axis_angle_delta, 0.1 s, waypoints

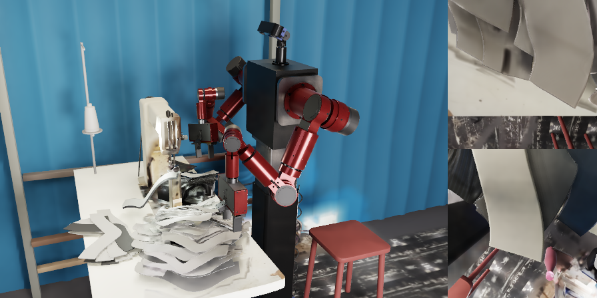R 276 -179 150, 1 23 -97, 46 -87 -20, 71. L 377 438 148, 0 0 -100, 2 -100 0, 78. Camera 852 1680 889, -32 -88 -34, -94 34 0

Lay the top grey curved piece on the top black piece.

done
